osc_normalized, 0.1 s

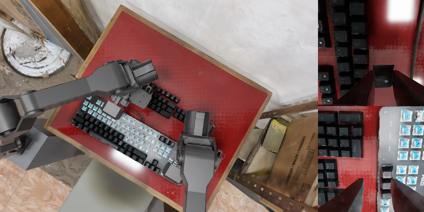R 295 -171 124, 4 3 -100, -100 -2 -4, 23. L 346 74 61, 3 0 -100, -100 -2 -3, 12. Camera 292 -84 890, 8 6 -99, 53 -85 0

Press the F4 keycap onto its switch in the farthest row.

[0.000, 0.000, 0.000, 0.000, 0.000, 0.000, 0.48, -0.102, 0.019, -0.002, 0.009, -0.013, 0.003, 0.86]
